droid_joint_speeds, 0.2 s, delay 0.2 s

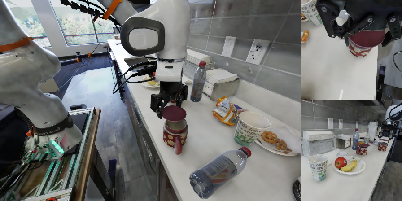R joints -17 -5 3 -143 0 140 59, 455 -109 109, 1 -1 -100, -95 -31 0, 86. Camera 316 -445 412, 17 81 -56, 97 -22 -4

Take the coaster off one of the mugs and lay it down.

[0.00, 0.00, 0.00, 0.00, 0.00, 0.00, 0.00, 0.49]
